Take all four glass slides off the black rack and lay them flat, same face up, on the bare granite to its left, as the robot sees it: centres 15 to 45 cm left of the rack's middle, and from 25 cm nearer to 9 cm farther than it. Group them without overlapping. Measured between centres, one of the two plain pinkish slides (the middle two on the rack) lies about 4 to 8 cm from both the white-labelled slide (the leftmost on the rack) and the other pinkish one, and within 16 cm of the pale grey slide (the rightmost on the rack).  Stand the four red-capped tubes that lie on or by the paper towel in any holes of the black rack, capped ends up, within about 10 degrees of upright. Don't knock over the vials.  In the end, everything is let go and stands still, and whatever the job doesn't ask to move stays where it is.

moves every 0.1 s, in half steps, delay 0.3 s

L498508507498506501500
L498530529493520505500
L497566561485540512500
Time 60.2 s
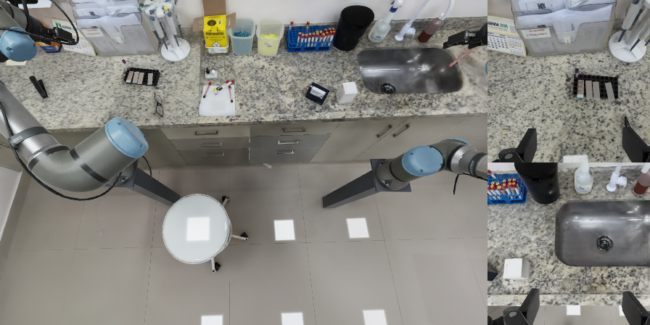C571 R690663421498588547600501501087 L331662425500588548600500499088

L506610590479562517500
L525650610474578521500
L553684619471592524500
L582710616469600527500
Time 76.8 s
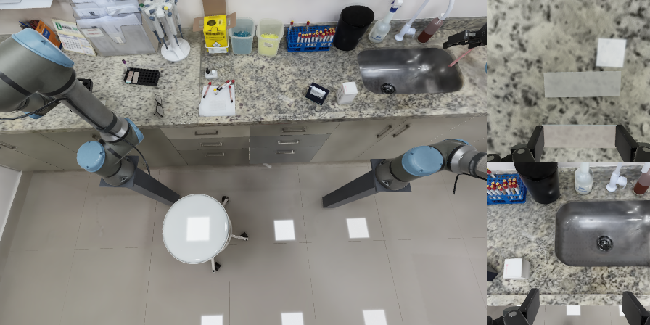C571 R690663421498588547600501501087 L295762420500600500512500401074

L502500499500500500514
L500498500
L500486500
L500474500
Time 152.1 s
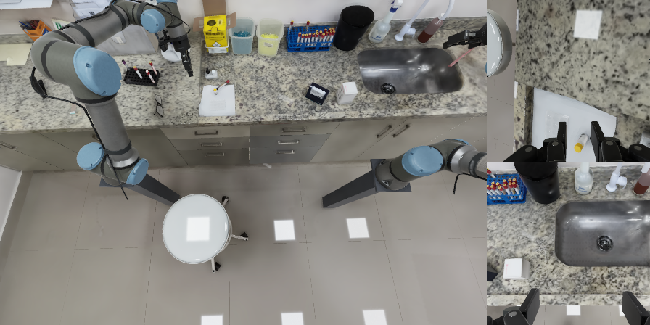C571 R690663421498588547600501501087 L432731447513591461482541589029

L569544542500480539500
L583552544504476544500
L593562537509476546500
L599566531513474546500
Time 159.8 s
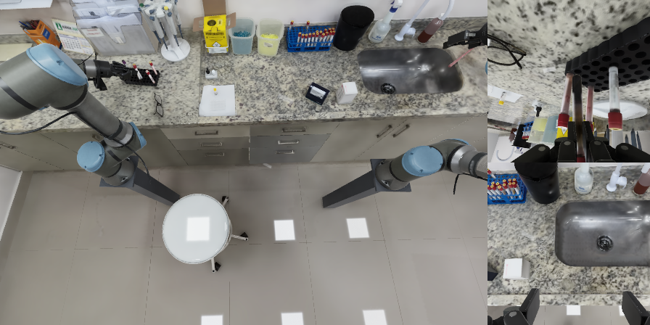C571 R690663421498588547600501501087 L355730455567553552435508575010

L490498502
hold
hold
hold
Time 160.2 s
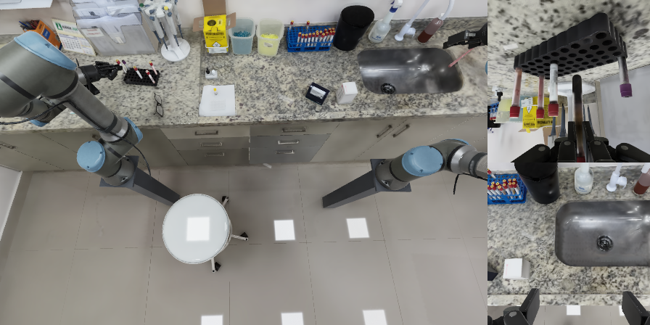C571 R690663421498588547600501501087 L343729458561543566426499568010

L502512499
L502524499
L500534500
L500534500
L500534500
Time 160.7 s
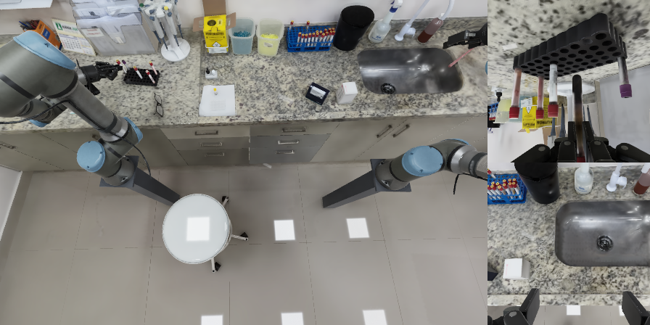C571 R690663421498588547600501501087 L343730458561543567426499568010

L502528499
L502520499
L500514500
L500514500
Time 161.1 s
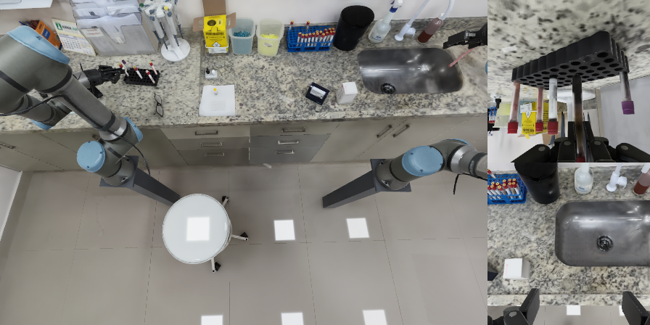C571 R690663421498588547600501501087 L343736458561543567426500568010

L500514500
L502514499
L500514500
L500516500
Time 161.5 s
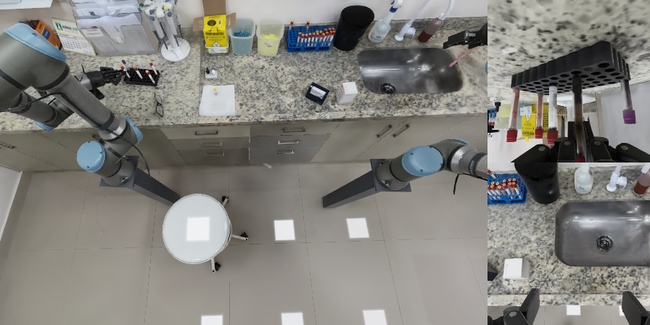C571 R690663421498588547600501501087 L343738458561543567426500568010

L500516500
L502514499
L502510499
L500508500
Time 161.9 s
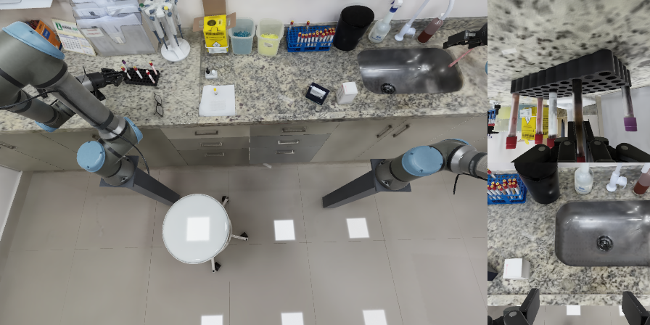C571 R690663421498588547600501501087 L343741458561543566426500568010

L500508500
L500506500499502498519
L500504500500502500519
L500500500500500500519
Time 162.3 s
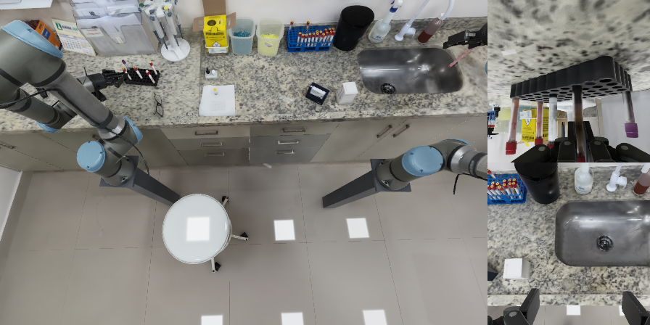C571 R690663421498588547600501501087 L343742458561543566426500568010

L500500500500500500510
L498490494
L493478492
L488468490
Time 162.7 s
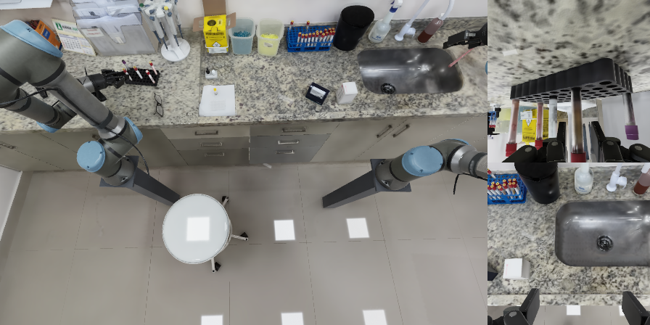C571 R690663421498588547600501501087 L343743457561543566427500568029

L488470490
L488472490
L488472490
L488470490
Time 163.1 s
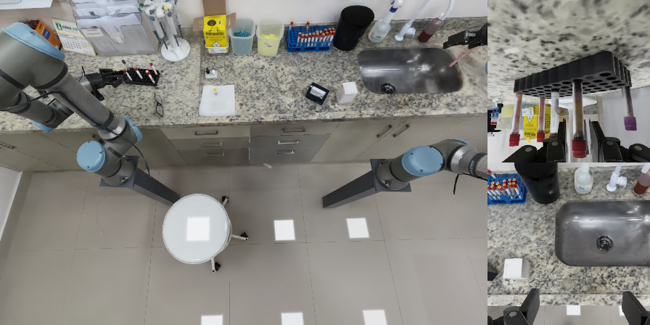C571 R690663421498588547600501501087 L342739456562543566427501568029

L487470488
L489470487
L489472489
L493480494
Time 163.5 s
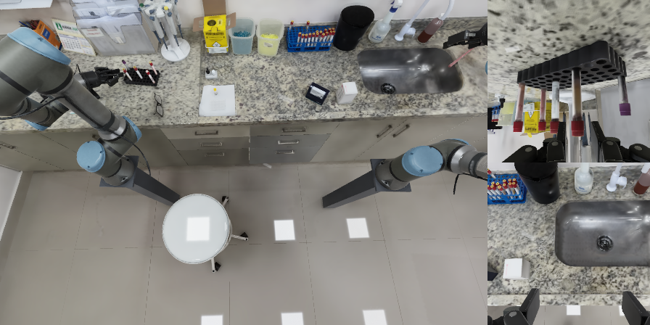C571 R690663421498588547600501501087 L340733454562543566427501568029

L495492498
hold
hold
hold
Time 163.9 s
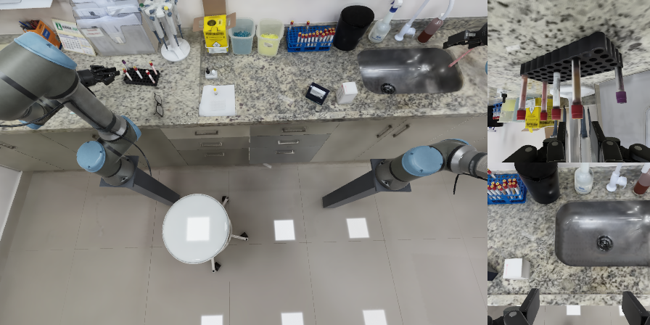C571 R690663421498588547600501501087 L339730452562543566427501568029

hold
L498488501
L500476500
L500466500
L500466500
L500466500
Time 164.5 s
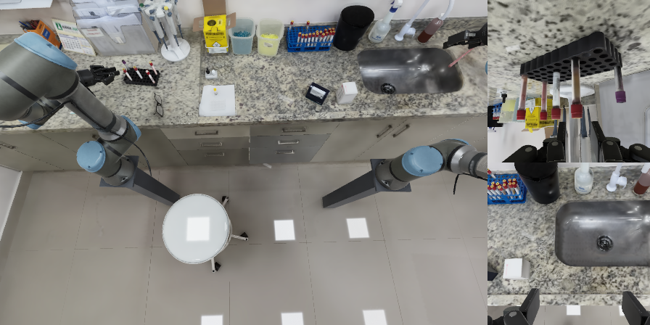C571 R690663421498588547600501501087 L338728452562543566427500568029

L500466500500500500540
L500466500500500500540
L500464500501500502540
L500464500501500502540
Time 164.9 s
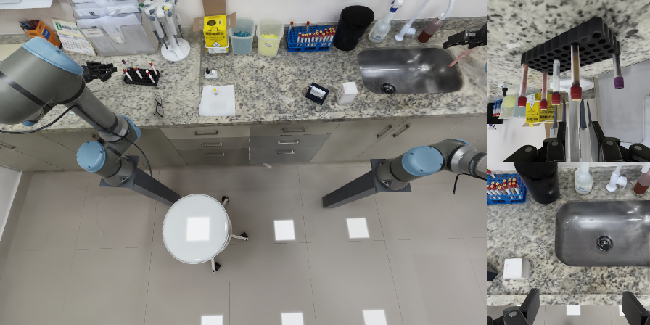C571 R690663421498588547600501501087 L339722452562543566427500568029

L500466500500500500534
L500468500500500500522
L500480500500500500510
L500490500
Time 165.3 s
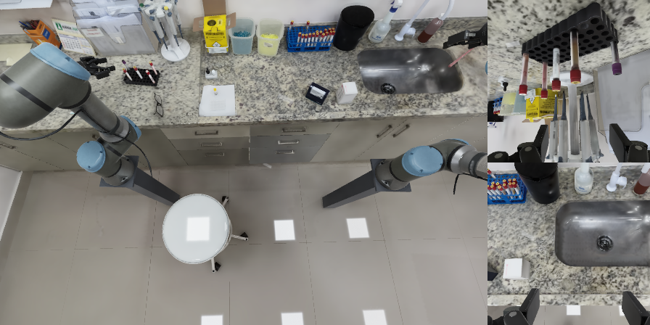C571 R690663421498588547600501501087 L338716452562543566427500568078

hold
hold
hold
hold
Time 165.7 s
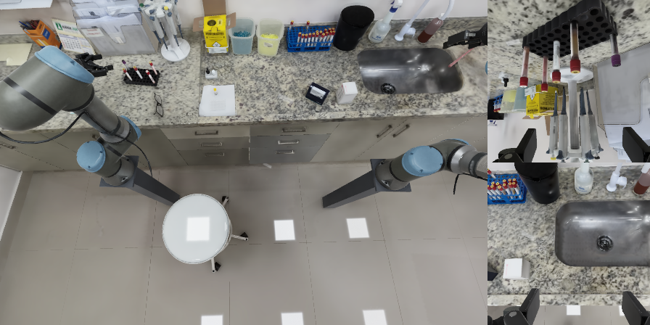C571 R690663421498588547600501501087 L339713452562543566427500568088

hold
hold
hold
hold
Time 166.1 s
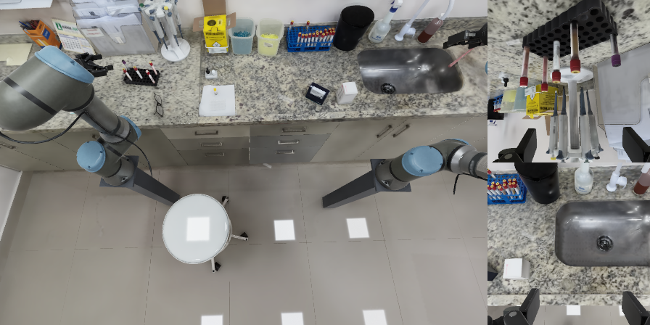C571 R690663421498588547600501501087 L339713452562543566427500568088

hold
hold
hold
hold
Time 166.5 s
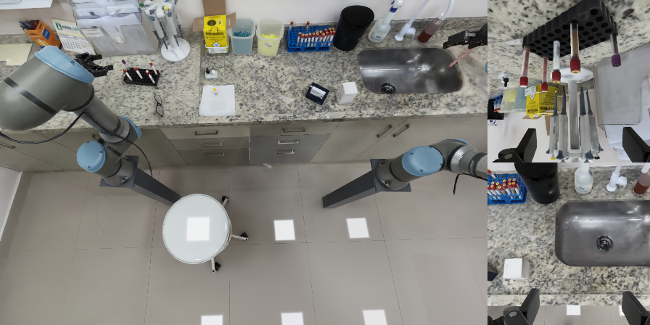C571 R690663421498588547600501501087 L339713452562543566427500568088

done
